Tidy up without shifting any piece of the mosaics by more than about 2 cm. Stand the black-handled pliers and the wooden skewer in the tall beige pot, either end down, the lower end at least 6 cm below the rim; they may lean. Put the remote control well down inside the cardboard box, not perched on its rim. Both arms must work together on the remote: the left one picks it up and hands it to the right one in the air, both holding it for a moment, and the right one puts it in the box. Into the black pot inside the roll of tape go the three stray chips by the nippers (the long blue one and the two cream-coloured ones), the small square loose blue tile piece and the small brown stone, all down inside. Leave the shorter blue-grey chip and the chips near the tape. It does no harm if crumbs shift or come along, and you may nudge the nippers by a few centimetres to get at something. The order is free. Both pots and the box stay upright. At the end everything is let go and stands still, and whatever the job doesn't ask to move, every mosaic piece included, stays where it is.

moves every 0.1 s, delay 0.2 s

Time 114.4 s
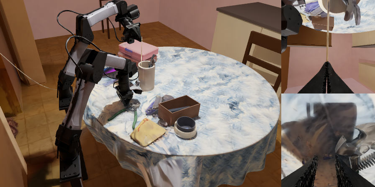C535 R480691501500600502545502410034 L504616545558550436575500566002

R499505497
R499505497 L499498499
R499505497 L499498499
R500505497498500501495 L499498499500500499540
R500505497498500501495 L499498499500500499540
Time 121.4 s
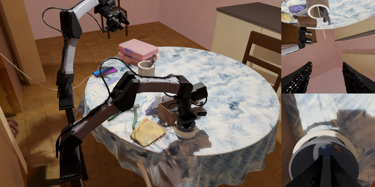C535 R557687449517598507532501405017 L482603569580542456554484583059

R507487502501500495500
R507485502501500495514
R507485502501500495511
R507485502501500495505
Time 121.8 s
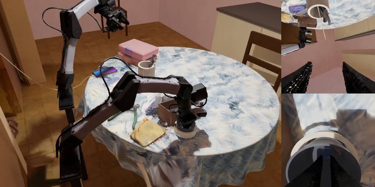C535 R557688449518598507532501405021 L482603569580542456554484583059

R506485501501500496500
R504486501501500496500
R504486501501500497500
R503487501501500497500
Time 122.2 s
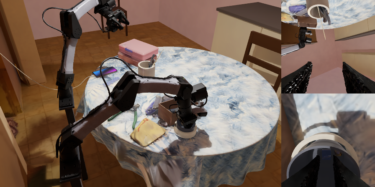C535 R558687450520598507532501405027 L482603569580542456554484583059

R502487500
R497479499500500500500
R491473497499500503500
R490467497498500504500
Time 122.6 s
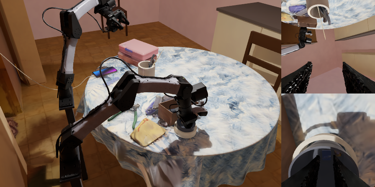C535 R559686450521597508532501405027 L482603569580542456554484583059

R488466496498500504500
R486468492498500505500
R483474488497500506500
R474479488496498508500
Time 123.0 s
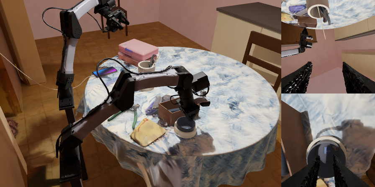C535 R560668450527596510532501405027 L482603569580542456554484583059

R466486490495496510500
R453494501493491514500
R444495513492487514500
R434500531492481515535
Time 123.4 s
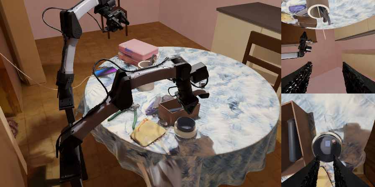C535 R553660449522597509536500407027 L482603569580542456554484583059

R425506546491476515535
R423511552491473514518
R423515550492472513500
R425517545492472511500
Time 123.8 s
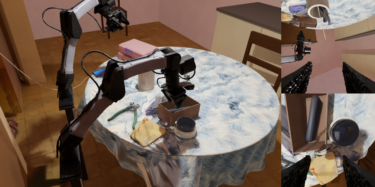C535 R532659466511599508559499419061 L482603569580542456554484583059

R427518543493472509500
R430519545495472506500
R432521547497472503500
R445525542499476501500
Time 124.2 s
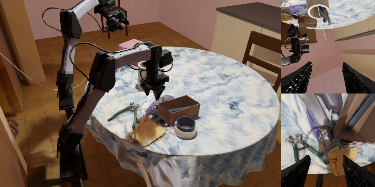C535 R511662480502600503579500438062 L482603569580542456554484583059

R456528536500480500500
R475534522500488500500
R486540510499494501500
R493540499497498502500
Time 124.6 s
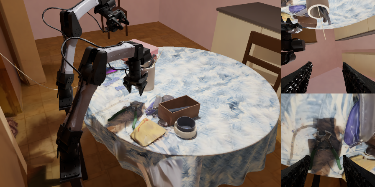C535 R493671494502600503592500461062 L482603569580542456554484583059

R494538494496499503500
R495528494497500503500
R496521495497500503500
R496515496497500502500
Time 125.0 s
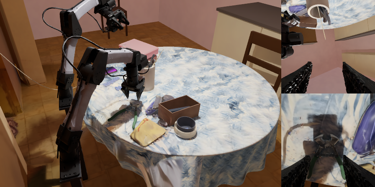C535 R492678493501600503592500462062 L482603569580542456554484583059

R496513496497500503500
R495513494496500503500
R495513493496500504500
R494513493496500503500
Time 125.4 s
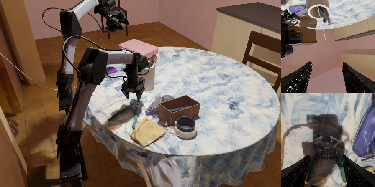C535 R493678494502600504592500462062 L482603569580542456554484583059

R495511494496500503500
R496510496497500502500
R499507498
R499507498
